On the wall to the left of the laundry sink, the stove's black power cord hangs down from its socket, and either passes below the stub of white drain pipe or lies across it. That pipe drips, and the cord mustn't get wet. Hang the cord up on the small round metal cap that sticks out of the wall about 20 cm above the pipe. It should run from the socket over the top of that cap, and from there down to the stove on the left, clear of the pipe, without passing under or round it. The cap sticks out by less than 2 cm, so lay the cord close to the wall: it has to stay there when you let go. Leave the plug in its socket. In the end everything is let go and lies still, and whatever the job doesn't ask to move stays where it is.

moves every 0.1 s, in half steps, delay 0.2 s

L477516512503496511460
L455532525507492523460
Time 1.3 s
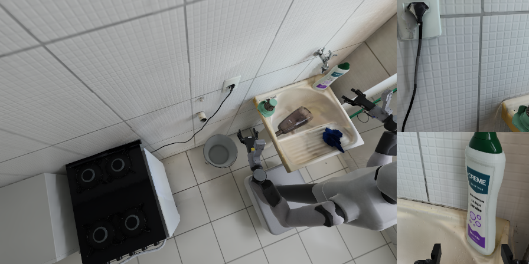C573 R714756384444527578582501558071e745783265 L565757331494528596600499507071e614781215

L468534518504494514468
L471536518505494512488
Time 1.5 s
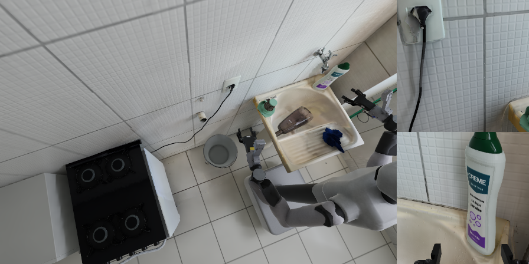C573 R714756384444527578582501558071e745783265 L559759333488524596599509510039e614781215

L455538525508492521500
L470536519504494514500
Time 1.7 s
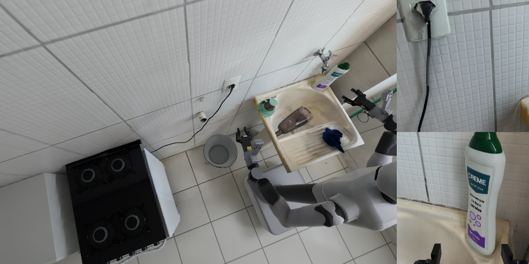C573 R714756384444527578582501558071e745783265 L556761335485521597598513513027e615782215

L467534520504494514500
L456534527508492521500
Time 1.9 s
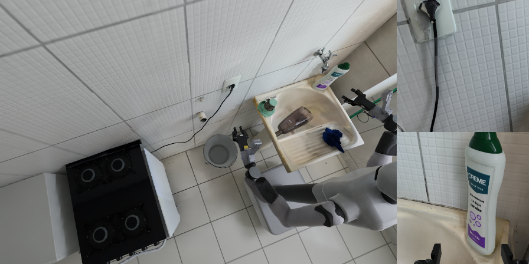C573 R714756384444527578582501558071e745783265 L552766337481519596597519515027e615782215

L467532520504494514500
L473530519504496514500
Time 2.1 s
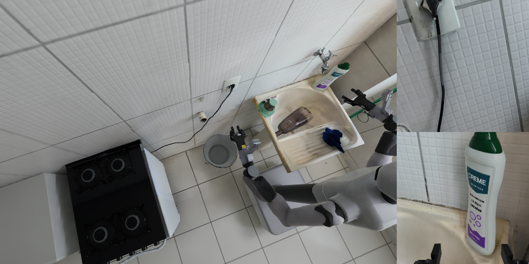C573 R714756384444527578582501558071e745783265 L547768339477514596594527519027e615782216

L464526521508494518500
L467532520505494515500
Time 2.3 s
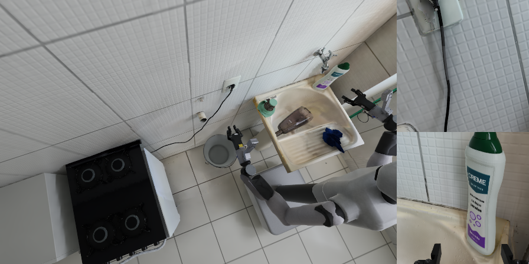C573 R714756384444527578582501558071e745783265 L544771342474510596592533522027e614782218

L483518513502496508500
L484512511501498505500
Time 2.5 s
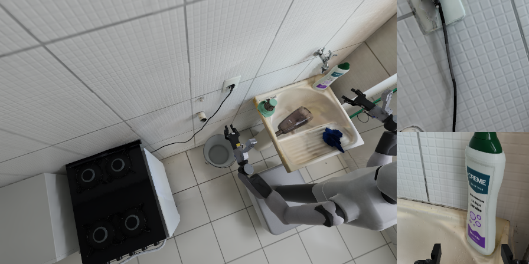C573 R714756384444527578582501558071e745783265 L541774343472507596590536524027e614782219

L481512512502498508500
L482514510502496508500
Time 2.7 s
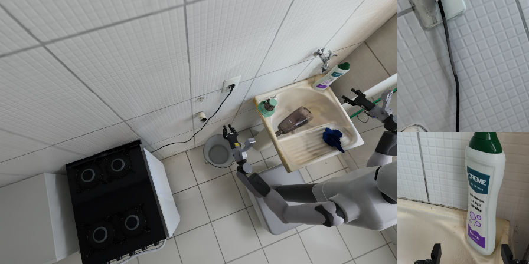C573 R714756384444527578582501558071e745783265 L540775344471506595589538525027e613782221

L488512509503498506500
L490510508501498505500
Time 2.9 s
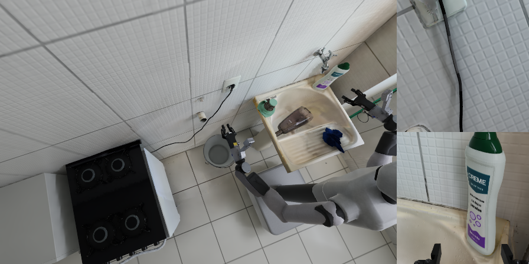C573 R714756384444527578582501558071e745783265 L537776345469504595587541527027e612782222

L489510507501498505500
L490506508
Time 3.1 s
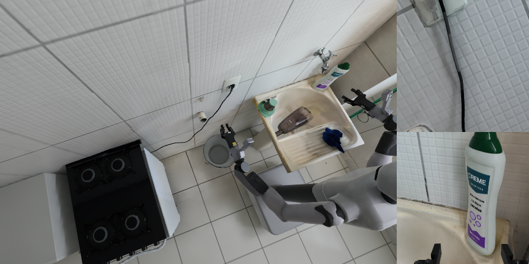C573 R714756384444527578582501558071e745783265 L536777345468503595586542528027e612782222

L490508508501498503500
L491506507501498505500
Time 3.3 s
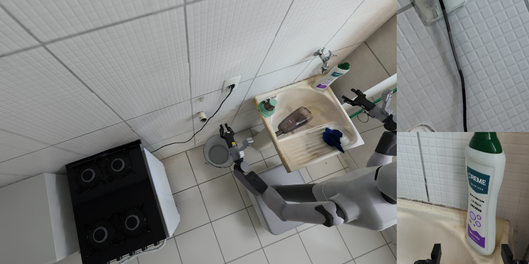C573 R714756384444527578582501558071e745783265 L535778346468502595586543528027e611782223

L497504505
hold
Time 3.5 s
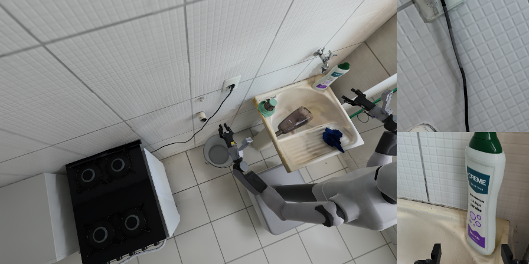C573 R714756384444527578582501558071e745783265 L534779346467501594584545529027e611782224

hold
hold
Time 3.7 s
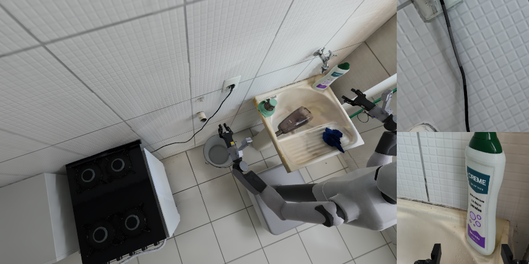C573 R714756384444527578582501558071e745783265 L534779347467501594584545529027e611782224

hold
L492500530
L483502557503502499500
L482498562
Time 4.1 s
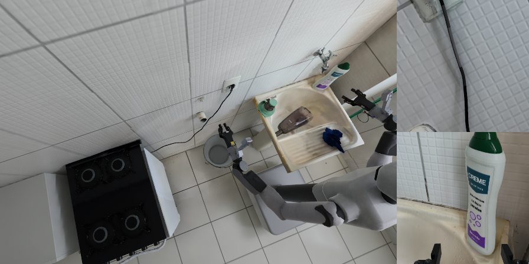C573 R714756384444527578582501558071e745783265 L534779349467501594584545529027e609781227

L482498554
L485498549
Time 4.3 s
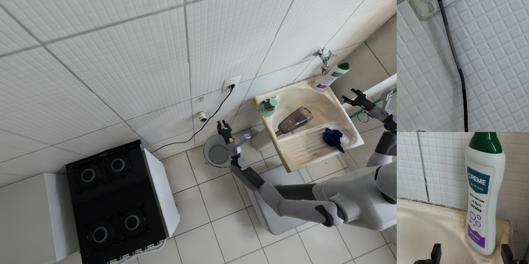C573 R714756384444527578582501558071e745783265 L531780356468500595585545529027e606780233

L486498543
L489498535
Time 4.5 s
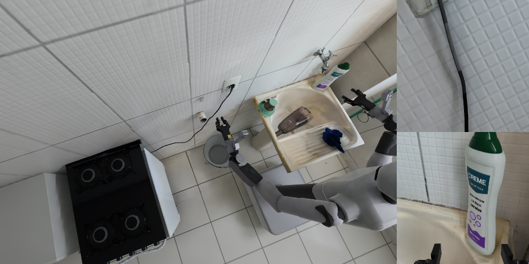C573 R714756384444527578582501558071e745783265 L530779361468500595585545529027e604779237

L493498519
L495498516
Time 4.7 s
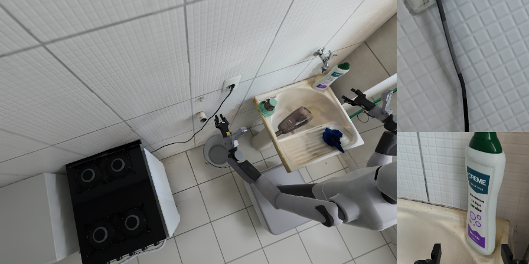C573 R714756384444527578582501558071e745783265 L529779364468500595585545529027e603778239

L494500518
L494498518
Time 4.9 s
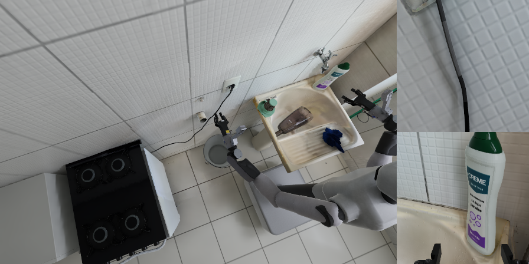C573 R714756384444527578582501558071e745783265 L528779365468500595585545529027e603778241

L495498513
L495500513
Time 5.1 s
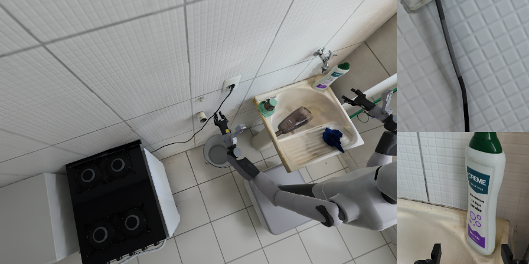C573 R714756384444527578582501558071e745783265 L528779367468500595585545529027e602777243

L496500514
L496498514
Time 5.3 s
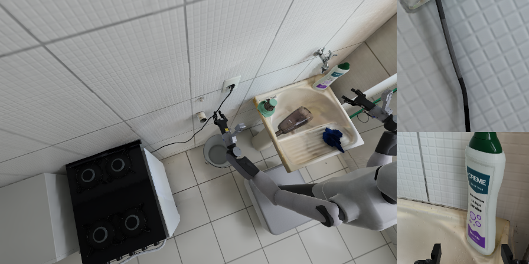C573 R714756384444527578582501558071e745783265 L527779368468500595585545529027e601776244

L497498510
L498498503
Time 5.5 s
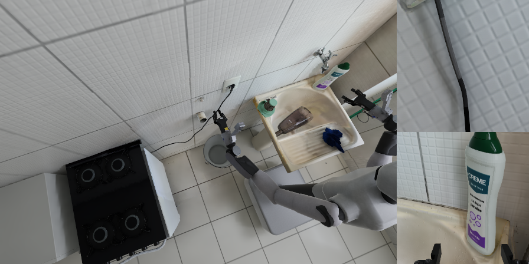C573 R714756384444527578582501558071e745783265 L527779369468500595585545529027e601776245

hold
hold
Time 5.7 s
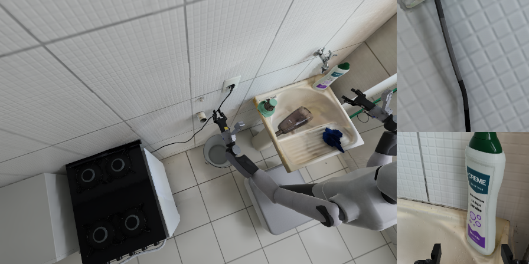C573 R714756384444527578582501558071e745783265 L527779370468500595585545529027e601776246

hold
L500500500502500501473
L500500500502500501473
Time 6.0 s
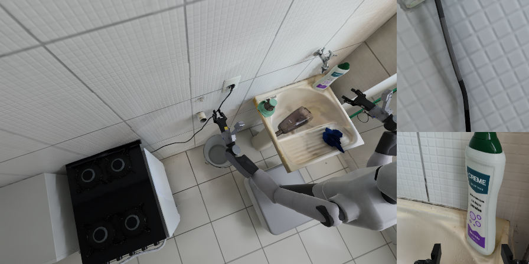C573 R714756384444527578582501558070e745783265 L527779370468500595585545529027e601776246

L500502500500500500486
hold
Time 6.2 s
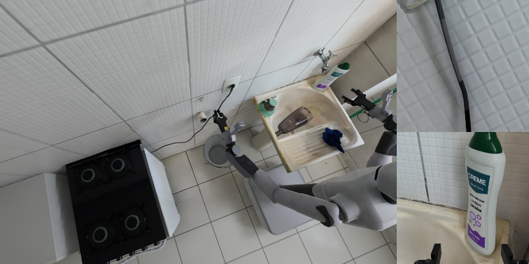C573 R714756384444527578582501558070e745783265 L527779370468499595585545529005e601776246

hold
hold
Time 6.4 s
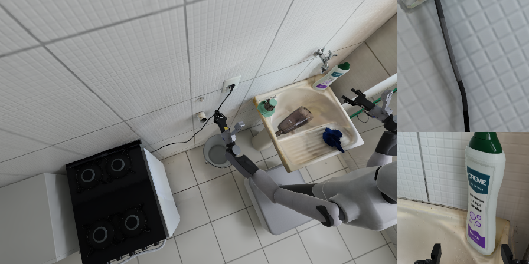C573 R714756384444527578582501558070e745783265 L527779370468499595585545529005e601776246

L504488474493498508496
L508474447484494516496
L509472450486494515496
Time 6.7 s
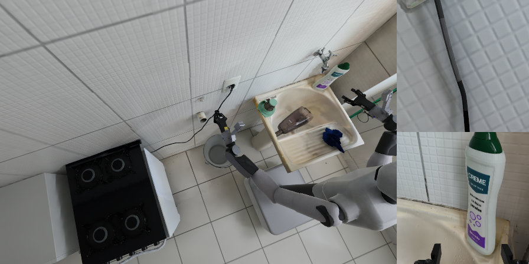C573 R714756384444527578582501558070e745783265 L527778367466502594583549528005e601777242

L507464449488494516496
L506456439483494520496
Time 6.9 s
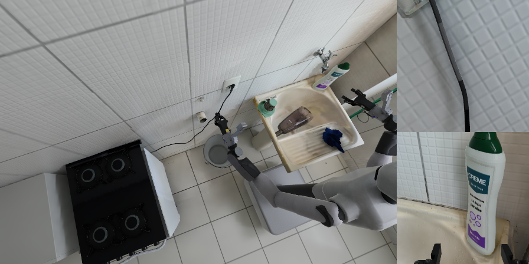C573 R714756384444527578582501558070e745783265 L528777363465505593580553528006e602778238

L490432446482492527496
L474416461483490529496
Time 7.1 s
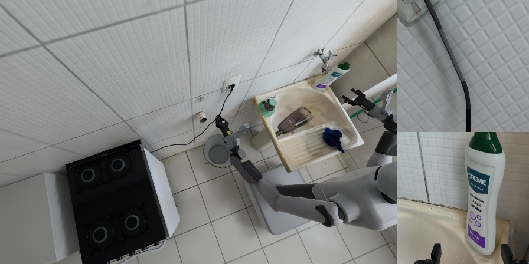C573 R714756384444527578582501558070e745783265 L528772356461510591574562525006e602779231

L462402478484488530496
L459396487485488533496
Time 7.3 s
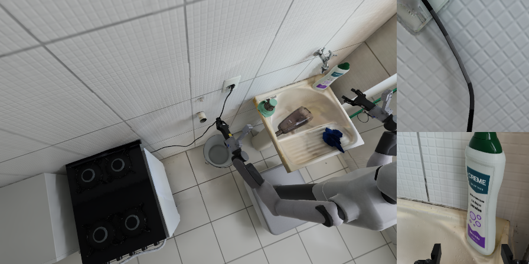C573 R714756384444527578582501558070e745783265 L525767352457512589568569524005e599778229

L459390494485490533496
L457390493484490530496
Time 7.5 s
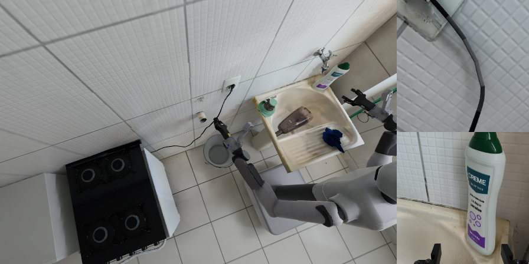C573 R714756384444527578582501558070e745783265 L519756350450513585557580521005e593775229

L457390493484488530496
L457390493483488532496
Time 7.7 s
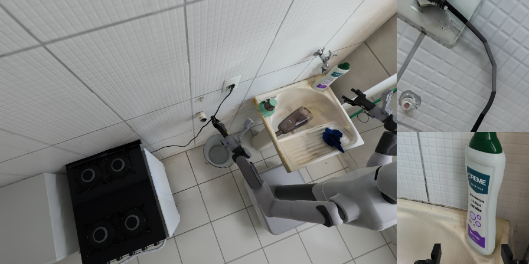C573 R714756384444527578582501558070e745783265 L515749349446514583550585518005e589772230

L458394496483490532496
L456396495483490532496
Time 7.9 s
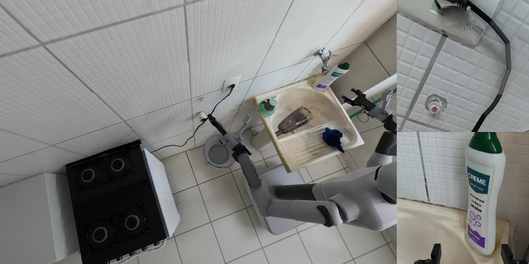C573 R714756384444527578582501558070e745783265 L510739348440514579539591514006e582767231

L459426511490492522496
L461448526496496514495
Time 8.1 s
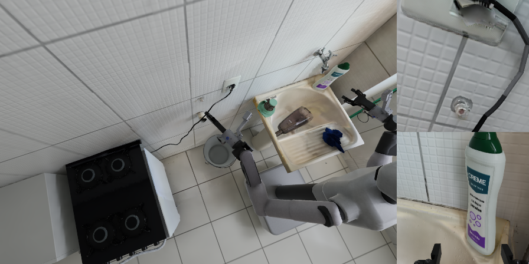C573 R714756384444527578582501558070e745783265 L505728348435512575527596509006e576761233

L466474542499498506496
L465482547
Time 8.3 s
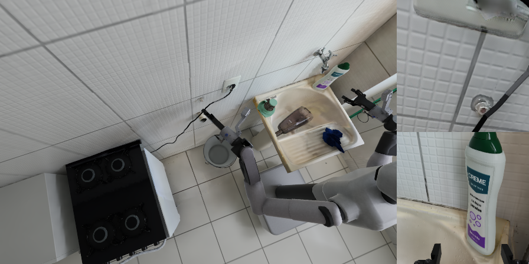C573 R714756384444527578582501558070e745783265 L501725352434511575524597507006e573757236

L482486531
L483490525
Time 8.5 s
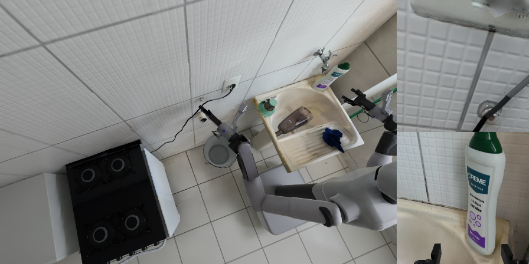C573 R714756384444527578582501558070e745783265 L498724356434511574523597507006e573756241

L479496527
L482498522
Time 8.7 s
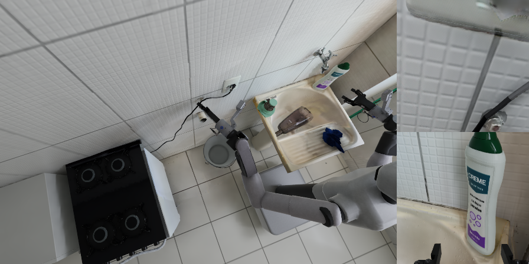C573 R714756384444527578582501558070e745783265 L497724358434511574523597507005e573755243

L487502511504500498496
L491506504505500496496
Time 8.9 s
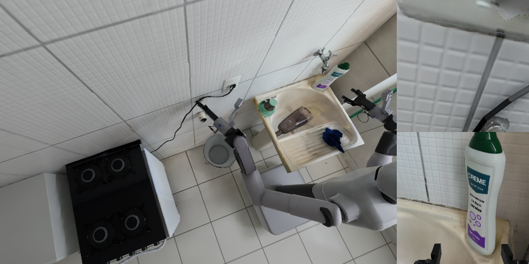C573 R714756384444527578582501558070e745783265 L496725360434511574523597507005e573754245

L491508499503498495496
L492506498
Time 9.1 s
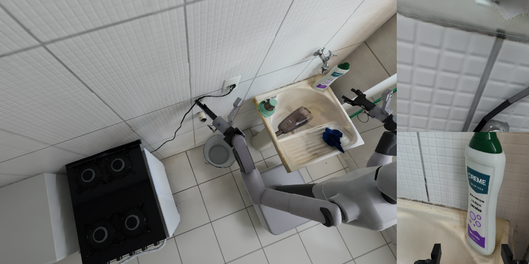C573 R714756384444527578582501558070e745783265 L495727361434511575525596507005e573754246

L493506496504500498496
L493508496505500496496
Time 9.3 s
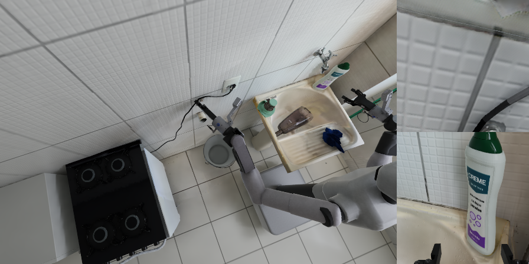C573 R714756384444527578582501558070e745783265 L495728361434512575526596508005e573754246

L491512495
L491514495500498496496
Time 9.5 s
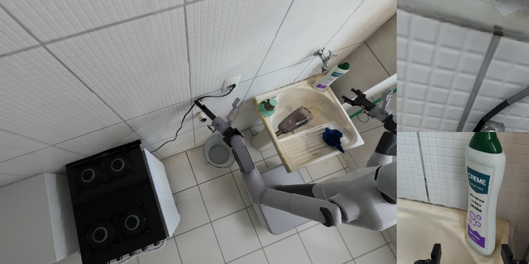C573 R714756384444527578582501558070e745783265 L495728361435511575527596509005e574755246

L493512496
L493508496
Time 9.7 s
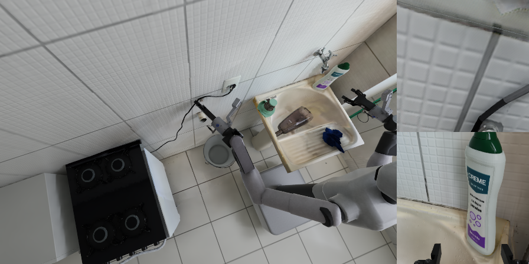C573 R714756384444527578582501558070e745783265 L495729361435511575528596509006e574755246

L493508496
L493506496
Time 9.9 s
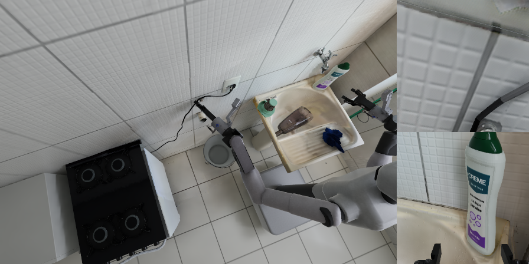C573 R714756384444527578582501558070e745783265 L495729361435512575528596509006e574755246

L493506496
L495506497
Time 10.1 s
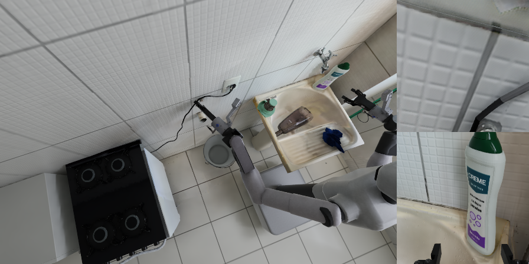C573 R714756384444527578582501558070e745783265 L494729361435512575528595510006e574755246

L495504497
L497504498
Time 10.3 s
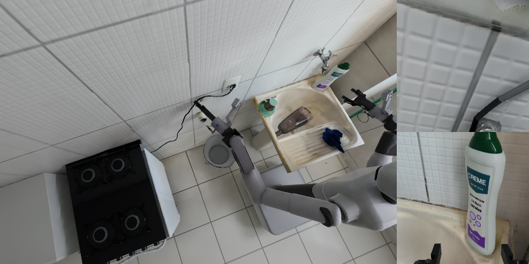C573 R714756384444527578582501558070e745783265 L494729361435512575528595510006e574755246

L497502498
hold
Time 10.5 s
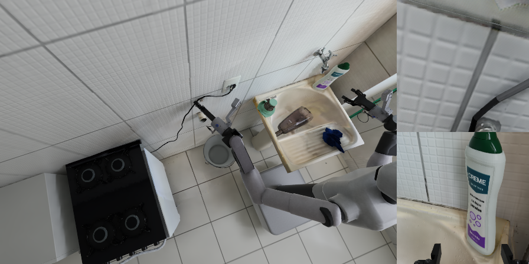C573 R714756384444527578582501558070e745783265 L494730361435512575529595510006e574755246

hold
hold
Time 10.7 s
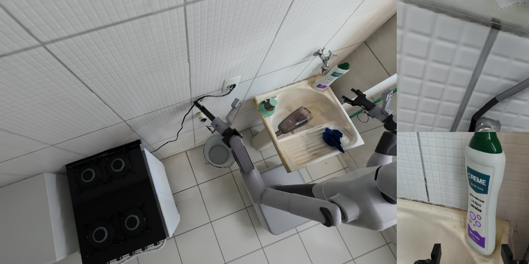C573 R714756384444527578582501558070e745783265 L494730361435512575529595510006e574755246

L499502497500500500532
L499502497500500500532
L503498502502500501524
